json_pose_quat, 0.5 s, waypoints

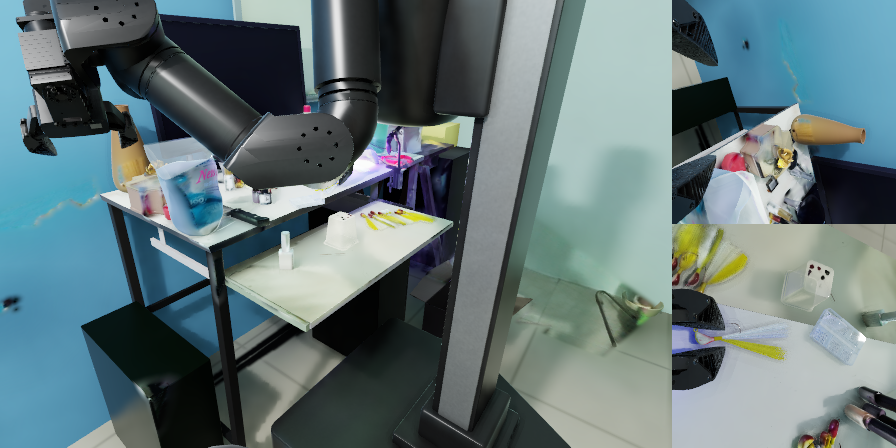R 315 -153 15, -9 42 -90, 98 21 0, 17. L 375 452 202, 75 -31 -58, -37 -93 2, 92. Camera -371 691 356, 58 -71 -40, -77 -63 0
{"right": {"position": [0.315, -0.153, 0.015], "rotation": [0.172, -0.614, -0.758, -0.138], "gripper": 0.017}, "left": {"position": [0.375, 0.452, 0.202], "rotation": [0.092, 0.874, -0.162, 0.449], "gripper": 0.092}}

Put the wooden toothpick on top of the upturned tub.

{"right": {"position": [0.316, -0.155, 0.039], "gripper": 0.025}}
